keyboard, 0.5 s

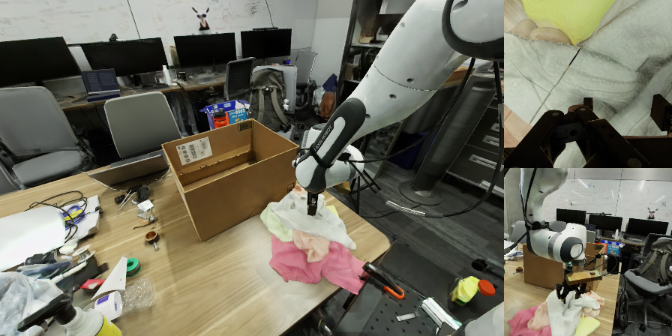R 186 599 527, 0 100 -1, -23 -1 -97, 52. Camera 677, -3 59 80, 100 6 0

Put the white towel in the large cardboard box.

> s1 x52
